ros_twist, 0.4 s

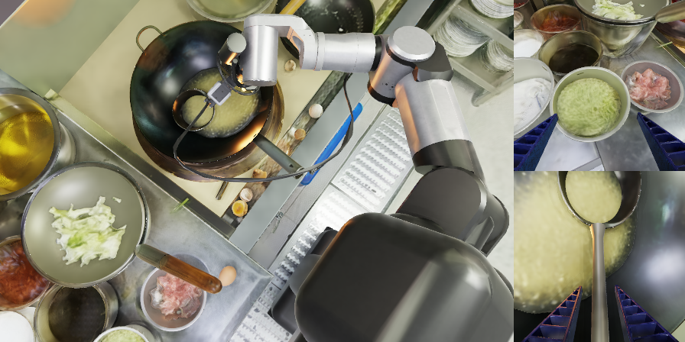R 529 -311 135, 38 -1 -92, 92 -3 38, 45. L 246 418 174, 75 -31 -59, -38 -93 0, 103. Camera 212 4 981, 12 -17 -98, -80 -59 0

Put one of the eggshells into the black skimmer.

right_twist: {linear: {x: -0.048, y: 0.042, z: 0.070}, angular: {x: 0.01, y: 0.11, z: -0.18}}
right_gripper: {position: 0.046}
left_twist: {linear: {x: 0.000, y: 0.000, z: 0.000}, angular: {x: 0.00, y: 0.00, z: 0.00}}
left_gripper: {position: 0.103}
